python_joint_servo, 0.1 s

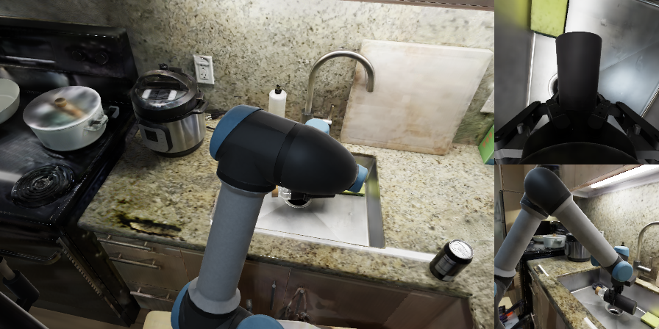R joints -199 -60 105 -135 -90 57, 597 -63 -81, -1 1 -100, -97 -24 1, 69. Camera -195 -13 849, 68 14 -72, 20 -98 -1
arm.servo_j([-3.472, -1.050, 1.840, -2.350, -1.572, 0.994])
arm.gripper.move(0.069)

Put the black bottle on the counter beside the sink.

arm.servo_j([-3.510, -1.227, 1.760, -2.102, -1.572, 0.957])
arm.gripper.move(0.029)
